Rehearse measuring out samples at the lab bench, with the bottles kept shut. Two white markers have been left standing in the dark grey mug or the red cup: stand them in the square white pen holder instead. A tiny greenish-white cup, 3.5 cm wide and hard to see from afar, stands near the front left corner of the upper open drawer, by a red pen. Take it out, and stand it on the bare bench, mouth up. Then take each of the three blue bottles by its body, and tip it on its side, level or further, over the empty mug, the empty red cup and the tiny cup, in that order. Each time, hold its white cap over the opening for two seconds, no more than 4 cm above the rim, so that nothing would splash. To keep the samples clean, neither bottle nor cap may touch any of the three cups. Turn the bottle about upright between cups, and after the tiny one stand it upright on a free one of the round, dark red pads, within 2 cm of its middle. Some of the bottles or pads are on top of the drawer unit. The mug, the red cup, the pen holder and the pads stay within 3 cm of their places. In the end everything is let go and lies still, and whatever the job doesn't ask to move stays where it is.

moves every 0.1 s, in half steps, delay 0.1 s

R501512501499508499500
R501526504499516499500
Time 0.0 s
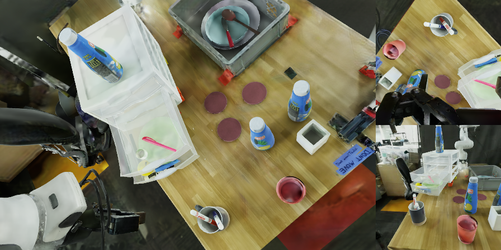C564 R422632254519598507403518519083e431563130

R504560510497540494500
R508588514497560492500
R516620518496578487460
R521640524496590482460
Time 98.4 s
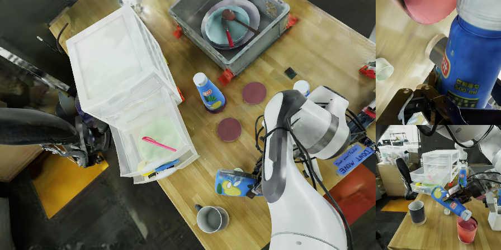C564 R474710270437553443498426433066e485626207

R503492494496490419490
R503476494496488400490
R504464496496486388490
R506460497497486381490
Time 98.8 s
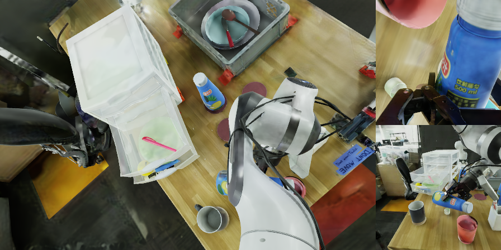C564 R475710270463571440472430434066e477611207

R506460497499486377490
R507468499499486377490
R508478503500486378490
R508486508501486383490
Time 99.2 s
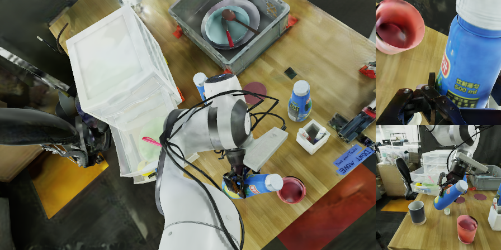C564 R477703269521574436438459433066e459597208

R507490513501488388490
R504494518506494409490
R501500530510498428490
R501520549531514452490
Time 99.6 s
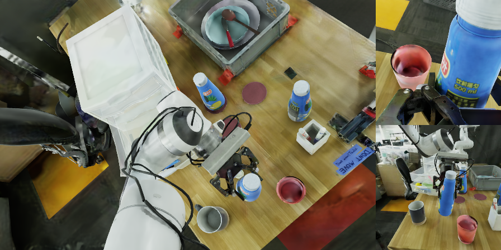C564 R478701268557555439430493429066e447597211

R504536564551526469490
R504552583574538480490
R503560596591546486490
R496564598600550490490
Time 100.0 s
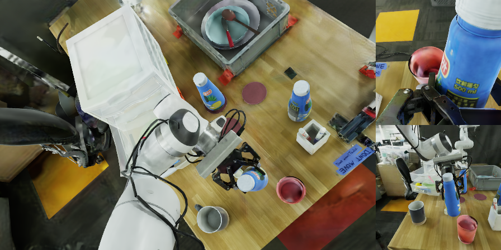C564 R481707277557563448421523443066e445597211

R487564592605552491490
R480562585605554491490
R473560581605554491490
R470558578599550491490
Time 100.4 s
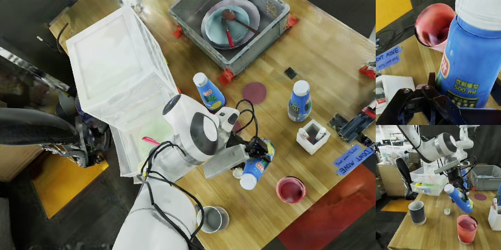C564 R483716289550581469414546479066e449594209

R472554576595548490490
R472548571589544490490
R470542566586542490490
R472530557581538490490
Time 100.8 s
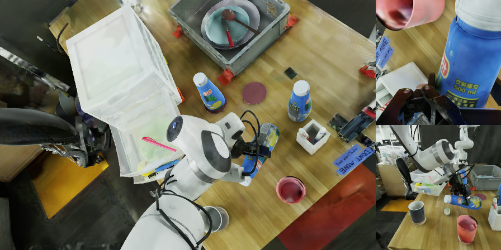C564 R484724299550586497417550524066e448592207

R473524550576534491490
R475516540565528494490
R477510531557524494490
R479508527544518496490
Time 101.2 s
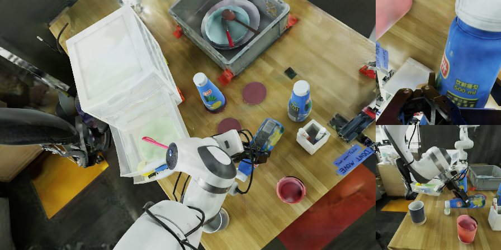C564 R485727303557580520427537558066e443592208

R477506525535512496490
R476506524525506497490
R476506524520504497490
R475506525513500499490
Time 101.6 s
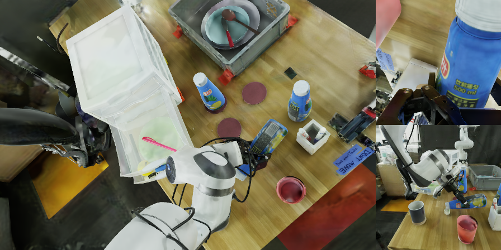C564 R485727302560576526433530567066e440592208

R473506527510498499490
R472508528507494499490
R472508528506494500490
R472508525504494499490
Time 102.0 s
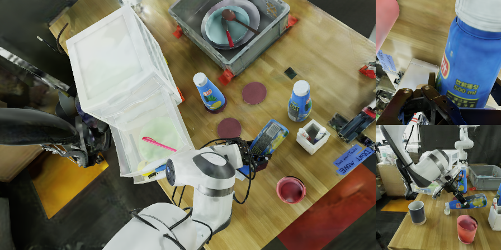C564 R485726302560575527434528570066e439592208

R476508524504494499490
R484508521
R494508517
R503506511
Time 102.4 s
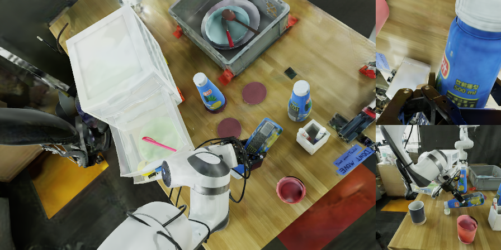C564 R481727304559575530432527568066e438593208

R507504507
R506500503
hold
hold
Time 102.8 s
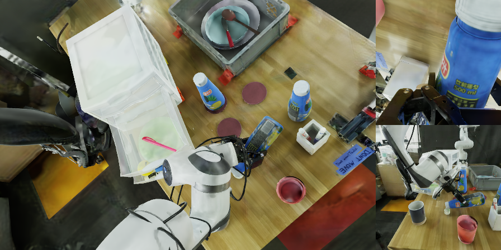C564 R482728306560574530432527568066e437594209

hold
hold
hold
hold
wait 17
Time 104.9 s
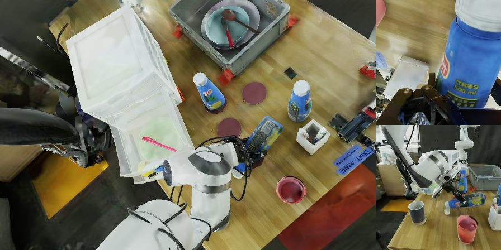C564 R482727305560574530432526568066e438594209

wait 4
R499502501493498501490
R497504503489496503490
R494504500473492507490
R494504500460488511490
R496498496449482514490
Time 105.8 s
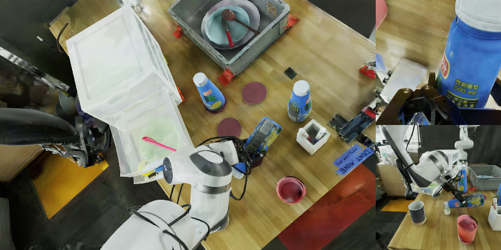C564 R481728305557578527429529564066e440593209

R499492490442480516490
R500484480438478517490
R499480470436476518490
R497474460432474520490
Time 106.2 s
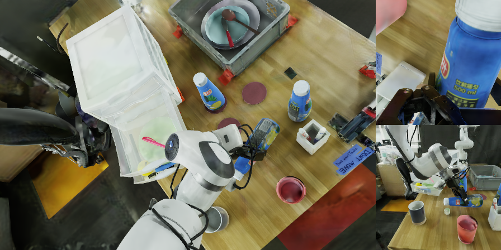C564 R481725302548588506420540545066e447592207

R497470452429474523490
R496464442419472527490
R493458436412468531490
R490458439411468533490
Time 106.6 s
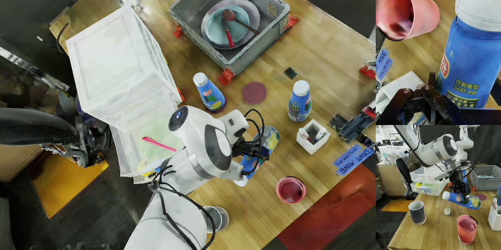C564 R483717292541588478412545515066e451592206

R484464448412470534490
R482478456418474534490
R480486463422476533490
R482490476426472528490
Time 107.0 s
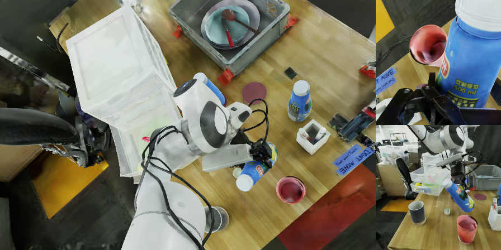C564 R483708283538579452408536487066e452596209

R479488487429468525490
R480482517432450520490
R486476542435434514490
R493476578446416506490
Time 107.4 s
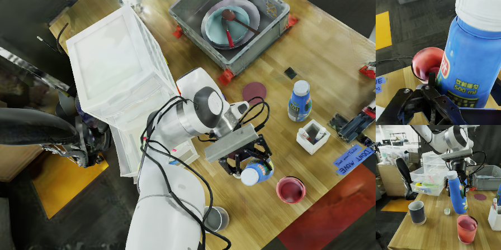C564 R484700280544561434412514454066e449607216

R493478600455404503490
R497482619467398499490
R500484627477394497490
R506490630486394497490
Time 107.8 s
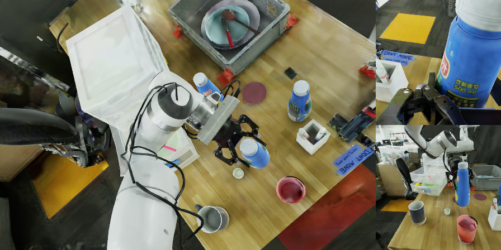C564 R484696294570551451441504420066e442611219

R510490623489392497490
R509492616490392499490
R507494612492392500490
R506504607492394500490
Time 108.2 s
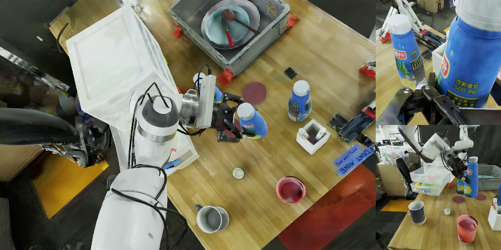C564 R485693318587548495492503400066e440604216

R504512606492394500490
R500526599492400500490
R496536595492404500490
R490550592492410500490
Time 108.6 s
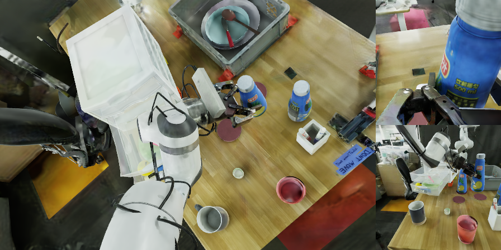C564 R486693340575547546551502414066e447598211

R486558593492414500490
R482572600493416499490
R480586613496416499490
R483600605499434501490
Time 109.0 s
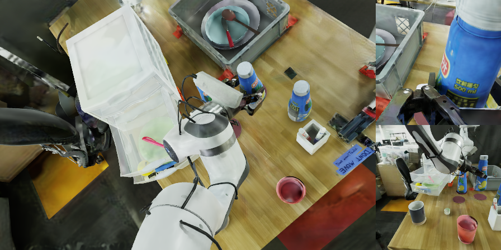C564 R484696350551548571581499442066e454600211

R487612589500450503490
R487612566501472504490
R482606550503486506490
R482588535503494506490
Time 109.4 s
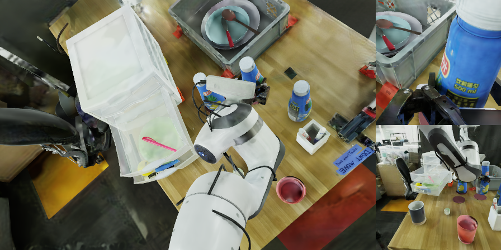C564 R485708359533549581593497464066e460615217

R482570527503496506490
R487548521503498506490
R492534517503500506490
R492526514
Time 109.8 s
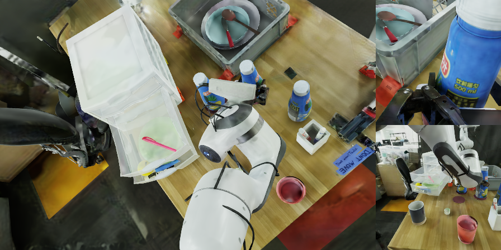C564 R484715362531549582594497466066e461622219

R490524510
R489526508
R490528507
R490526507
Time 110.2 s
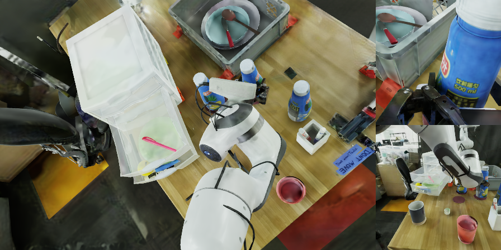C564 R484715362531549582594498466066e461624219

R492520506
R494510506
R493502504
R494502500
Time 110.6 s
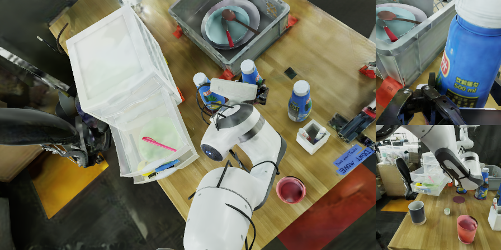C564 R483718363530549582594500465066e461626220

R494502497
R497502497
R499502496
R499502496
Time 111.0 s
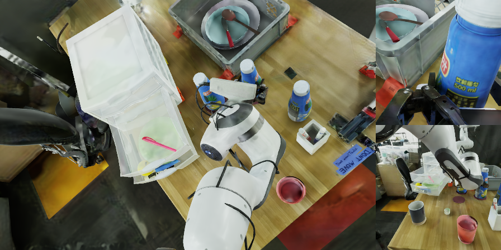C564 R483718364530549582594500466066e461627220

R499502496
R499502496
R499502496
R499502496
R499502496
R499502496
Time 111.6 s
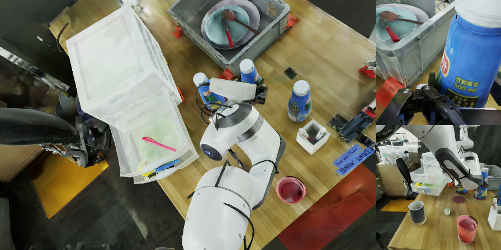C564 R482718364530548582594500466066e461627220

R499502496
R500502494499500501518
R500502494499500501518
R500502494497500500518
